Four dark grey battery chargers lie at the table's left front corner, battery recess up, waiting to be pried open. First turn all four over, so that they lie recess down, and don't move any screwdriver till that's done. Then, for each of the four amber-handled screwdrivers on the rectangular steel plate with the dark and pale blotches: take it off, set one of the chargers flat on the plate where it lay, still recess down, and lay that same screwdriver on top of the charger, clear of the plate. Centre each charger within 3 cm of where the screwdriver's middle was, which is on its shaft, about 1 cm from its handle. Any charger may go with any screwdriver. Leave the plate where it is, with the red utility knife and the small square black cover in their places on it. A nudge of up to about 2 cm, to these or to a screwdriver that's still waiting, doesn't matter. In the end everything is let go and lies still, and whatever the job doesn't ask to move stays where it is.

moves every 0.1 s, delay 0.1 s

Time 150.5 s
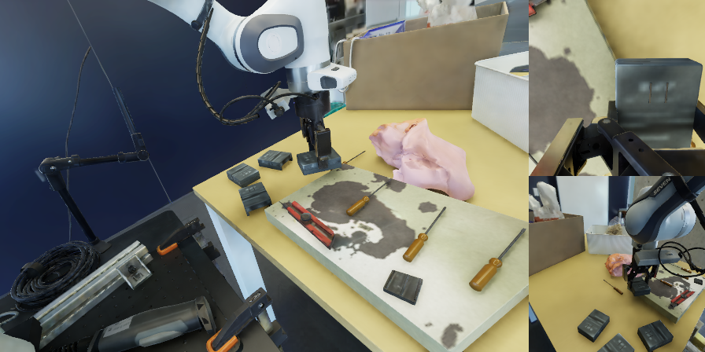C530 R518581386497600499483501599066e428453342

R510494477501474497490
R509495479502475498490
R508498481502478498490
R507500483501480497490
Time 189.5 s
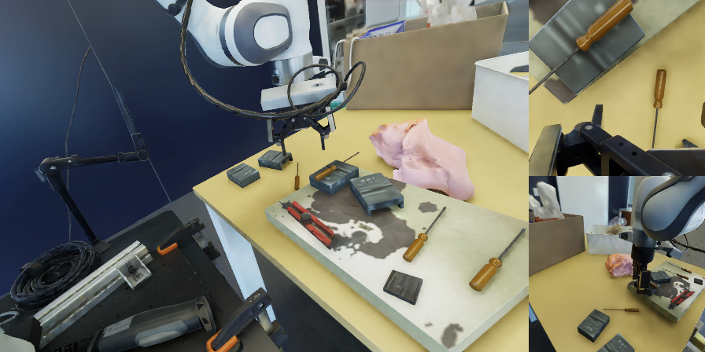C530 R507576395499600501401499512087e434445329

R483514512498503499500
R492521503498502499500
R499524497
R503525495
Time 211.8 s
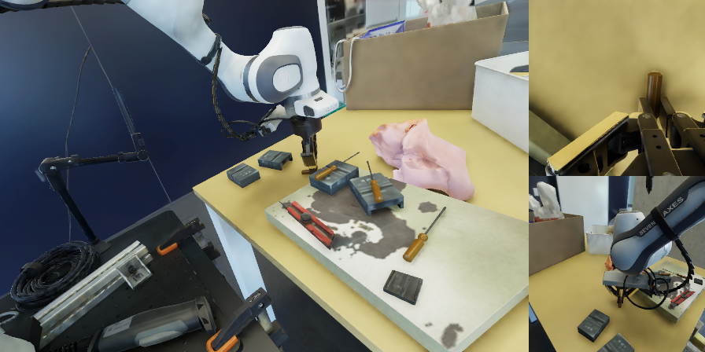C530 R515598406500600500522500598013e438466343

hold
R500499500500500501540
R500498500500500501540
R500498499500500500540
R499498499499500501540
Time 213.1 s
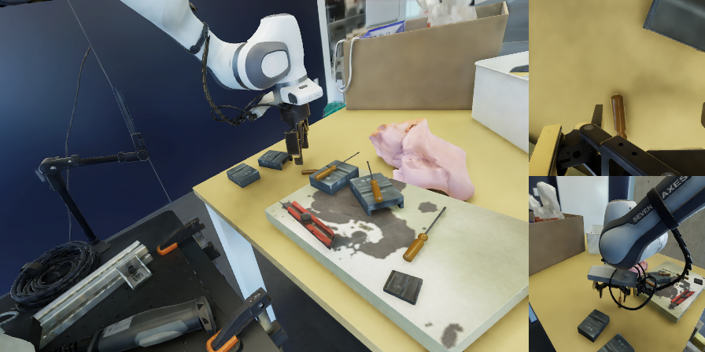C530 R507590418500600502535498594087e432464346

R465493522497520500500
R469494520497519500500
R477494513497515500500
R482496511497513500500
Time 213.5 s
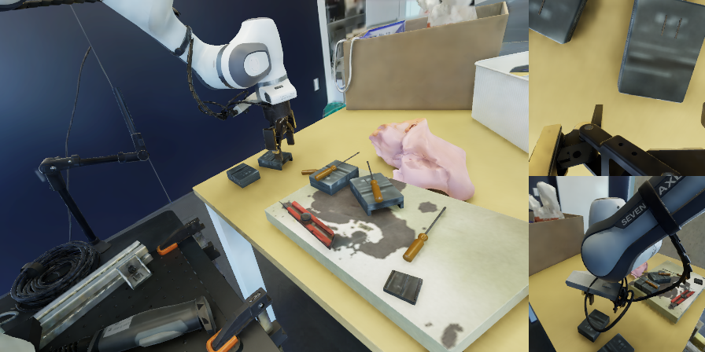C530 R498589426500600502548498588087e428463349

R486498509498512500500
R488499508498511500500
R489500507497510500500
R490501506497509500500
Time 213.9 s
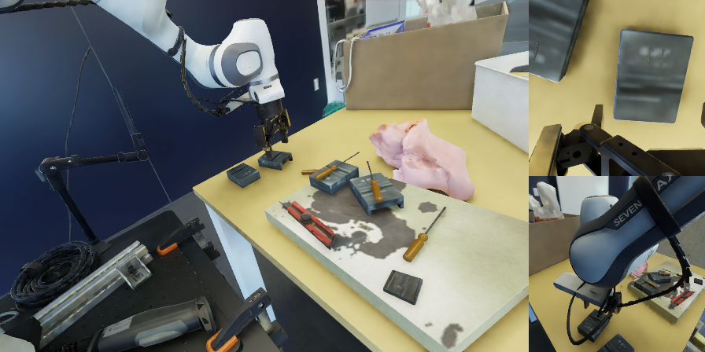C530 R492588430499600502557499582087e425464351

R492503505497507499500
R494504504497507499500
R494506503497506499500
R495506502498506499500
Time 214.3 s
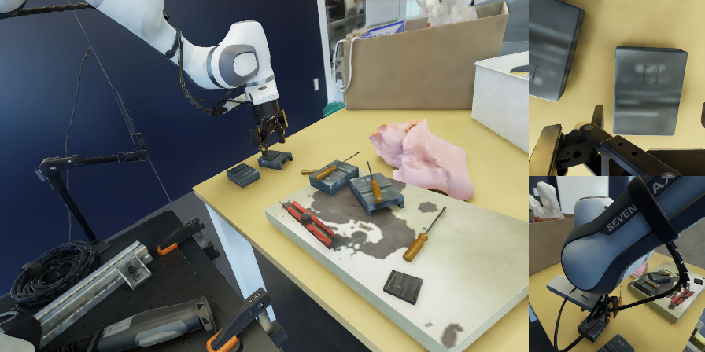C530 R490589433499600502560499580087e424465352

R496505501498505500500
R498503500498505499500
R499501499498504499500
R499500499498504499500
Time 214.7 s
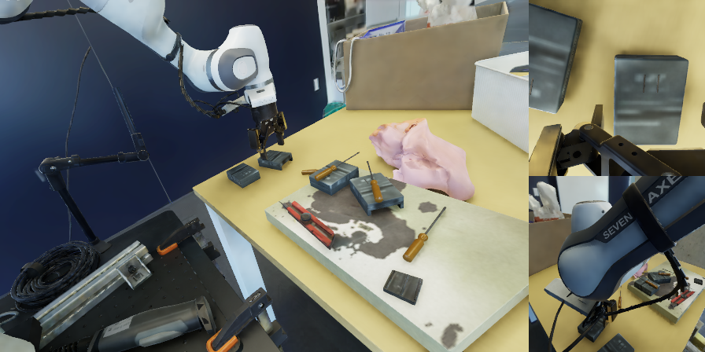C530 R489591433499600502562499579087e423466353

R499499498498503499500
R499499498498503499500
R499499498498503499500
R499500498498502499500
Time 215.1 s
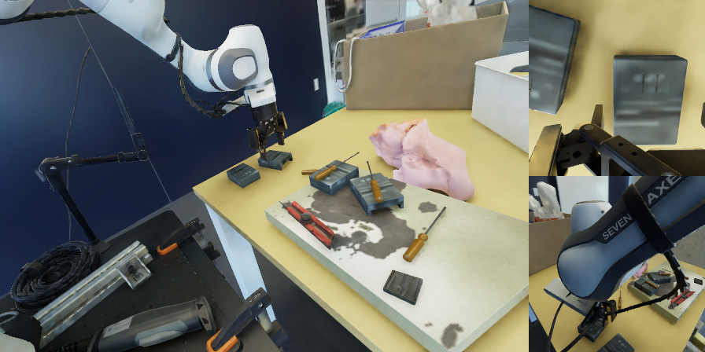C530 R489591433500600501563499578087e423466353

R499500498
hold
hold
hold
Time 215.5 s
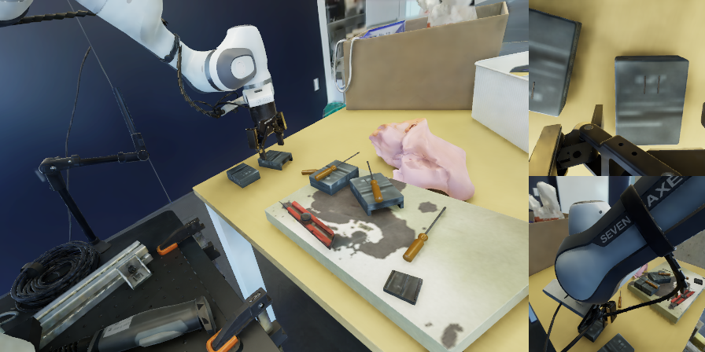C530 R489591433500600500564500577087e422466353

hold
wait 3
R500505500
R500509500
R500511500
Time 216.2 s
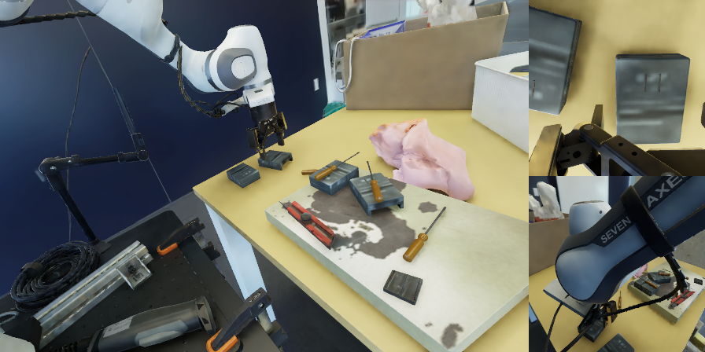C530 R489591433500600499564500577087e422467354

R501512501
R501510502
R501510503
R502510504
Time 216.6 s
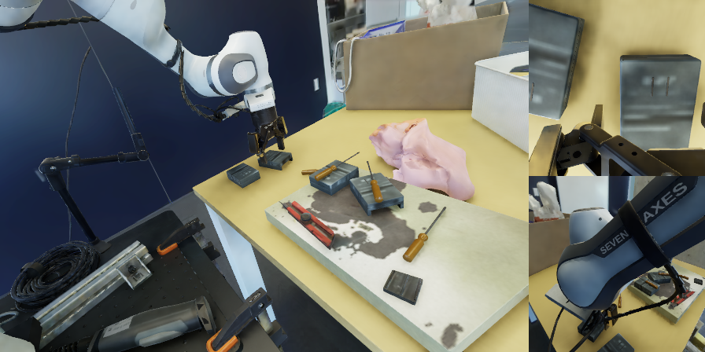C530 R489594432500600498564502577087e422468354

R502509504
R502507504
R502504504
R502502505
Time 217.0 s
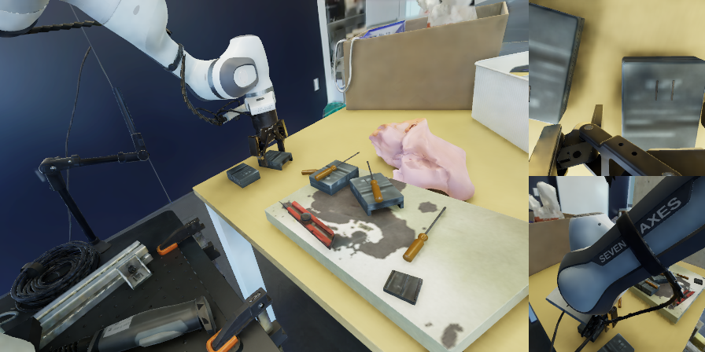C530 R488597432500600497563502577087e422469355

R502501505
R502501505
R502502504
R502502504
R501502503
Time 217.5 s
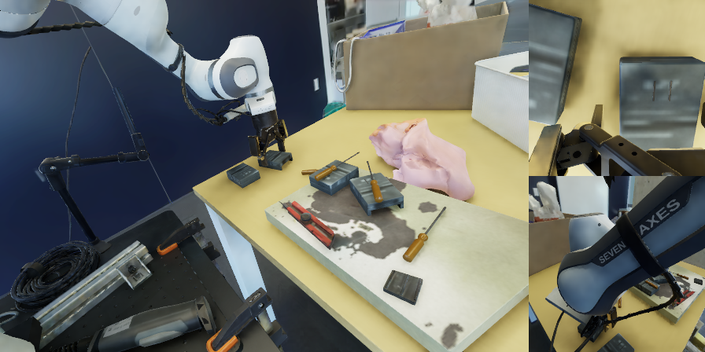C530 R489596432500600498563501577087e423470355

R500501502
hold
hold
hold
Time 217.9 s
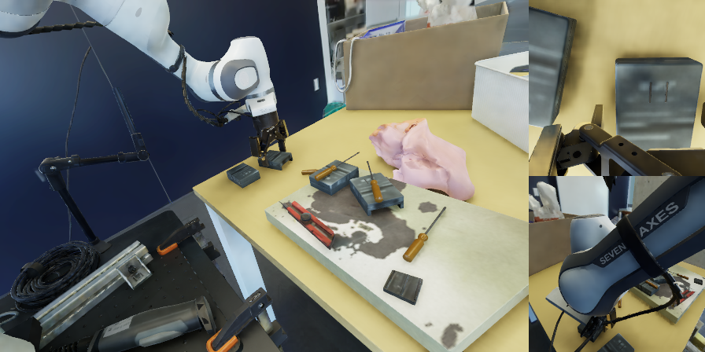C530 R489597433500600500564500577087e423470355

hold
R500500499500500501460
R500500499500500501460
R500500499500499500460
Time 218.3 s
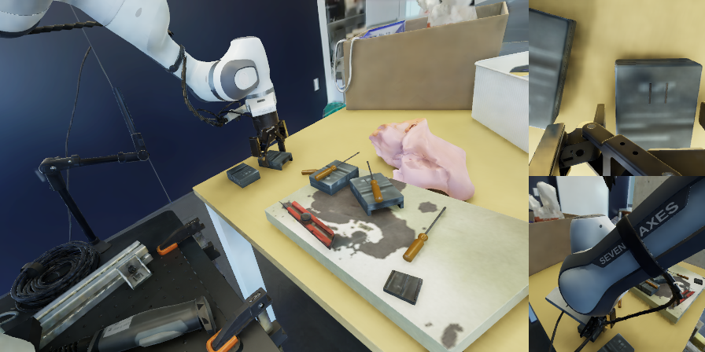C530 R489597433500600500564500577073e423470354

R500499499500499500460
R499499499499499500460
R499498499499499500460
R499487499499499500460
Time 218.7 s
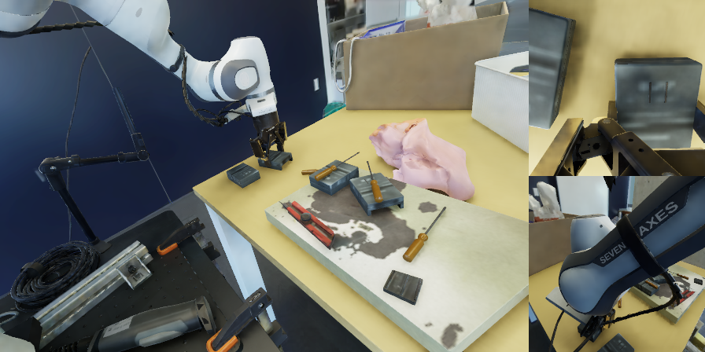C530 R489597433500600500564500577066e423470354

R499476499
R499457499
R498440498
R501429488498498501490
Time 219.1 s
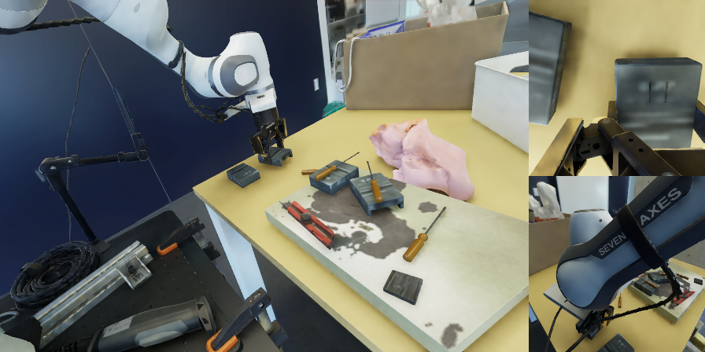C530 R490591435500600502564498577066e423466353

R504426478497496501490
R509443463497493500490
R513463451496491500490
R514480446496491501490
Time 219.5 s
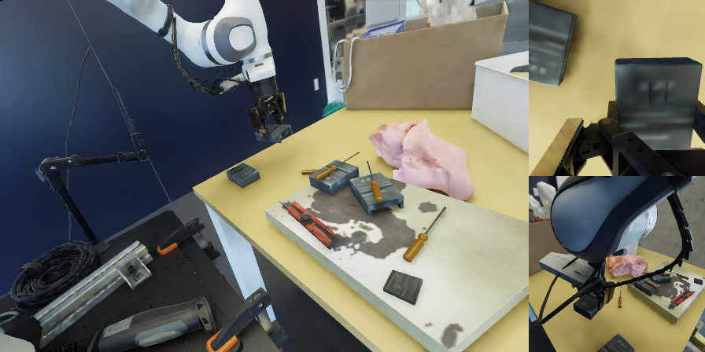C530 R494573432501600503560497580066e422458348

R516490443496490501490
R518493444497490500490
R518493448498490500490
R518492451498489499490
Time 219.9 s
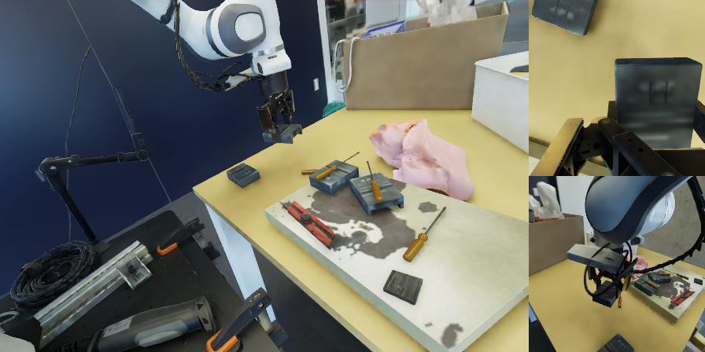C530 R500572419499600501554500584066e425453343

R518492452499489499490
R517492454499489499490
R518492454499489499490
R519492453500489499490
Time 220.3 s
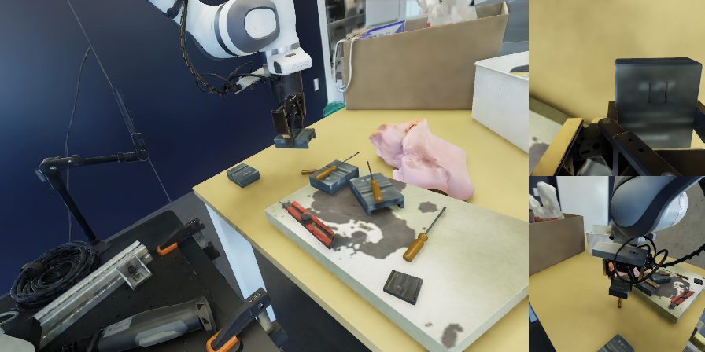C530 R507572406499600500545501589066e428449339

R518492455500489499490
R518492455500489499490
R518491455500489499490
R517491457500489499490
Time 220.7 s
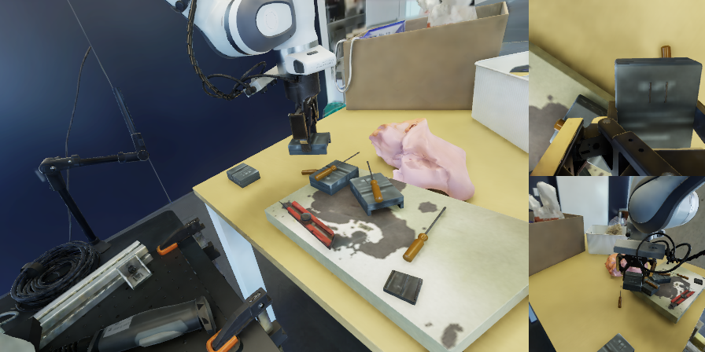C530 R515572394499600500536501593066e431447334

R518491456500489499490
R518492456499489499490
R518492457499489499490
R518493457500489499490
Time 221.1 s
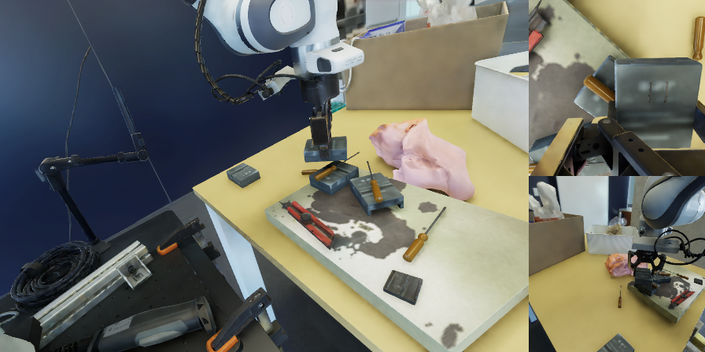C530 R523572380499600500525501597066e435446329

R519493457500488499490
R519493458500489498490
R519492457500489498490
R519492457499489499490
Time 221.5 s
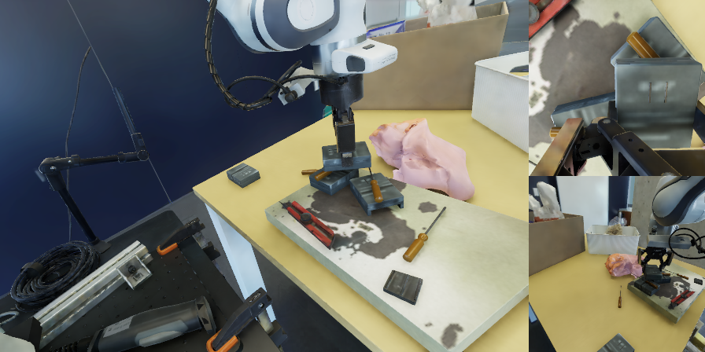C530 R530572368499600500515500599066e438445324

R518492458499489499490
R519492458499489499490
R520492458499489499490
R521492459499489499490
